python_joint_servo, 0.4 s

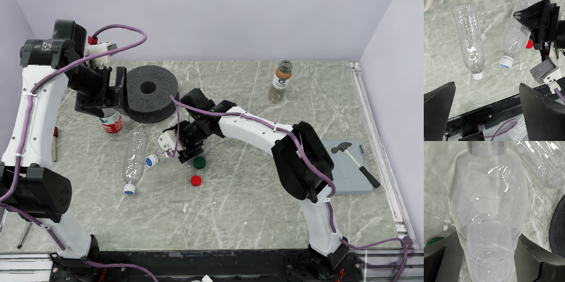R joints 43 123 94 -34 -33 -81, 335 88 65, -7 66 -75, 76 52 39, 53. L joints -4 99 112 -83 19 0, 330 230 260, 31 -35 -88, -17 -94 31, 77. Camera -176 13 948, 52 -3 -86, -2 -100 2
right.servo_j([0.748, 2.138, 1.645, -0.591, -0.568, -1.416])
right.gripper.move(0.053)
left.servo_j([-0.064, 1.724, 1.960, -1.450, 0.335, -0.001])
left.gripper.move(0.077)

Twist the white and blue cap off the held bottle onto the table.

right.servo_j([0.631, 2.040, 1.494, -0.227, -0.843, -1.039])
right.gripper.move(0.040)
left.servo_j([-0.227, 1.740, 1.988, -1.417, 0.301, 0.235])
left.gripper.move(0.076)
